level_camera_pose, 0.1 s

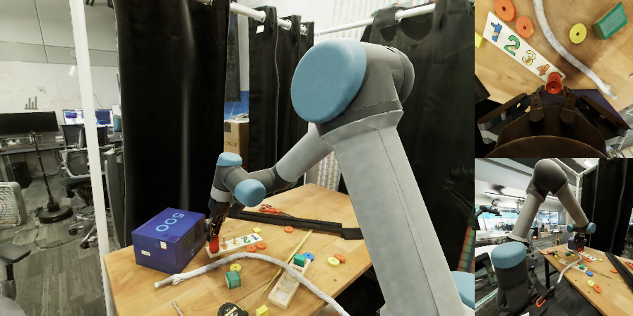R -94 463 731, -24 97 10, -42 -1 -91, 43. Camera 541, 0 25 97, 100 2 0
R476616433476597510458499409043

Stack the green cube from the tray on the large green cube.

R477612433476597510458500409048
